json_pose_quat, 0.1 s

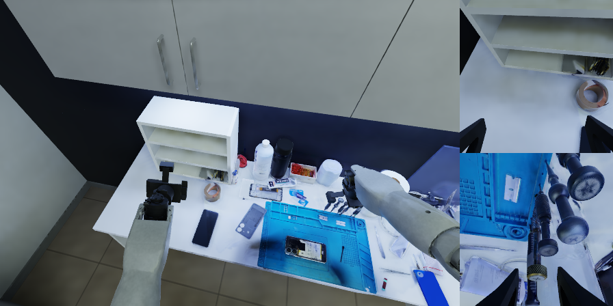R 601 -455 130, 1 -34 -94, 100 0 1, 35. L 603 283 285, 79 7 -60, -1 -99 -13, 89. Base. Camera 157 61 1002, 64 0 -77, 0 -100 0
{"right": {"position": [0.601, -0.455, 0.130], "rotation": [0.124, 0.699, 0.694, -0.118], "gripper": 0.035}, "left": {"position": [0.603, 0.283, 0.285], "rotation": [0.056, -0.895, 0.034, -0.441], "gripper": 0.089}, "base": [0.000, 0.000, 0.000]}

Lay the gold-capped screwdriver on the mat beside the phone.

{"right": {"position": [0.599, -0.456, 0.126], "rotation": [0.123, 0.699, 0.694, -0.120], "gripper": 0.033}, "left": {"position": [0.603, 0.284, 0.285]}}
